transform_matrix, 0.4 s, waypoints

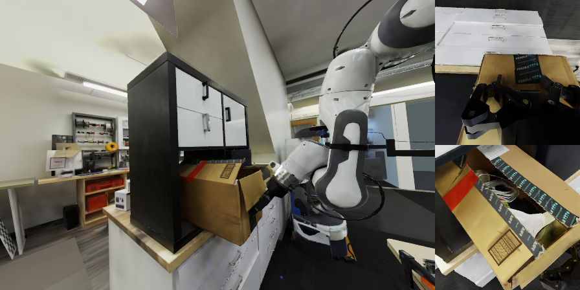R 568 -21 119, 66 -3 -75, 1 100 -3, 88. Camera 371 518 373, 58 -82 4, -81 -58 -5
matrix: -0.750 0.014 0.661 0.568 -0.008 1.000 -0.030 -0.021 -0.661 -0.027 -0.750 0.119; gripper: 0.088

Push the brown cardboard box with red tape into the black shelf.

matrix: -0.739 -0.003 0.674 0.586 -0.003 1.000 0.001 -0.009 -0.674 -0.001 -0.739 0.142
